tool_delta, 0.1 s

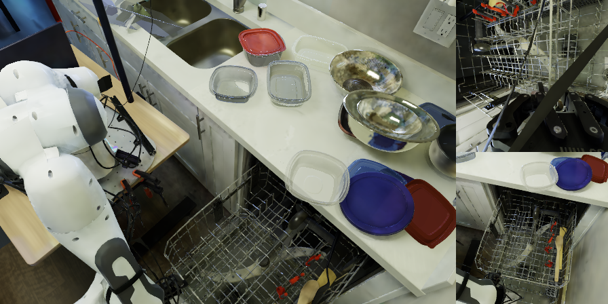R -149 1015 185, 53 78 34, -58 62 -53, 30. Camera 812, 0 82 57, 100 0 0

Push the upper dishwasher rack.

R497505527499500500501
